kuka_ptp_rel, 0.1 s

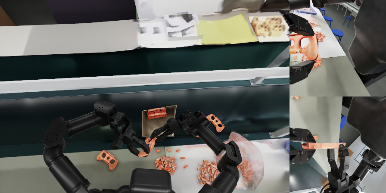R joints -58 -45 74 -81 -47 -50 84, 330 -25 236, -54 80 -28, 55 58 59, 18. L joints -105 50 -111 -107 21 -54 -49, 238 24 262, -46 -66 -60, -5 69 -72, 68. Camera 61 22 1287, 46 2 -89, 7 -100 1

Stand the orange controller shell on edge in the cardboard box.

R: GRIP(0.0)
L: GRIP(55.2)
